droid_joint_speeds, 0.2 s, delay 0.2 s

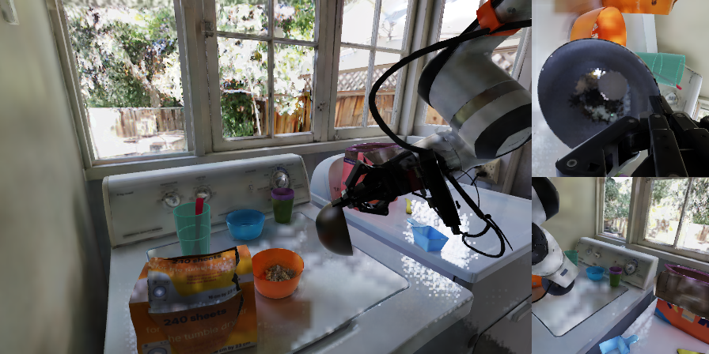R joints -6 -22 -2 -161 85 127 -48, 429 103 188, 44 74 -50, 19 47 86, 3. Camera 31 431 396, 88 -37 -29, -39 -92 -1

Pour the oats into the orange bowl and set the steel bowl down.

[-0.21, -0.03, 0.02, 0.08, -0.72, 0.00, 0.34, 0.99]
